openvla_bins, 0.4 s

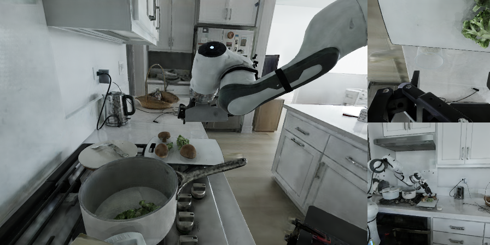R 47 1 740, -7 56 83, -100 0 -8, 87. Camera 408, 5 -93 -35

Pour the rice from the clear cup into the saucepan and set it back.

137 134 157 127 128 129 255
